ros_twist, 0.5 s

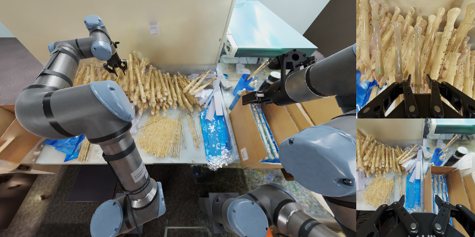R 375 -301 411, 46 1 -89, 2 -100 0, 87. L 772 389 249, 17 7 -98, 35 -94 0, 48. Camera 77 -3 761, 54 0 -84, -1 -100 0

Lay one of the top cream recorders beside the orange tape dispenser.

right_twist: {linear: {x: 0.000, y: 0.000, z: 0.000}, angular: {x: 0.00, y: 0.00, z: 0.00}}
right_gripper: {position: 0.088}
left_twist: {linear: {x: 0.002, y: 0.001, z: -0.013}, angular: {x: 0.00, y: 0.00, z: 0.00}}
left_gripper: {position: 0.048}
